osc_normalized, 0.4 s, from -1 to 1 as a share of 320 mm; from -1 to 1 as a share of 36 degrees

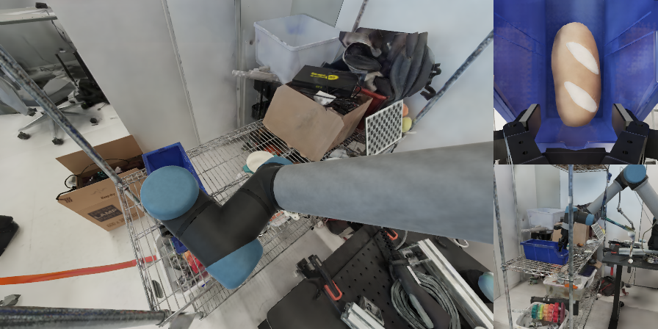R 641 333 102, 25 -1 -97, -4 -100 0, 64. Camera 402 322 597, 53 -36 -76, -54 -84 2

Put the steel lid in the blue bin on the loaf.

[-0.008, -0.001, 0.070, 0.010, -0.018, 0.069, -0.52]
